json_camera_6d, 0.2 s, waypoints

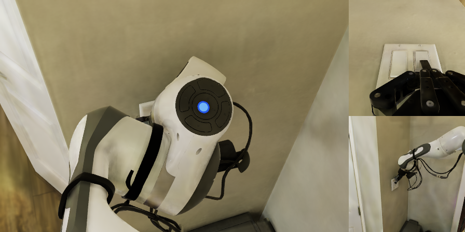R -22 9 887, -16 6 99, -96 24 -17, 0. Camera 1099, 1 -56 -83
{"arm": {"position": [-0.022, 0.009, 0.887], "rotation": [0.246, 0.969, -0.015, -0.955, 0.240, -0.172], "gripper": 0.000}}

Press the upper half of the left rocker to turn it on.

{"arm": {"position": [-0.029, -0.001, 0.893], "rotation": [0.248, 0.968, -0.044, -0.956, 0.237, -0.171], "gripper": 0.000}}
